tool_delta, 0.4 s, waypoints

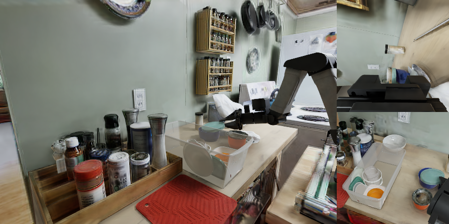R 270 233 802, -85 18 50, 21 98 2, 23. Camera 312, 0 21 98, 100 2 0

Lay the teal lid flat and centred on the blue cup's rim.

R497507503500500500521
